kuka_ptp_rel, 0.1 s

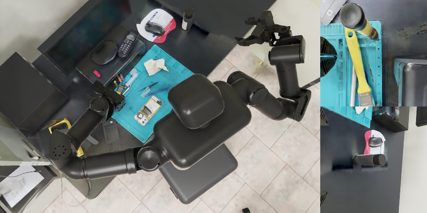R joints 36 -25 -78 -151 -27 71 71, 259 -440 248, 74 32 -59, 38 -93 -2, 94. L joints 79 116 55 -128 161 7 66, 316 216 31, -1 0 -100, 28 -96 0, 1. Camera -36 206 1445, 16 -12 -98, -57 -82 0

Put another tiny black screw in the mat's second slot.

L: PTP_REL {A1 0.11, A2 0.10, A3 0.06, A4 0.07, A5 -0.11, A6 -0.04, A7 -0.09}
L: GRIP(0.0)
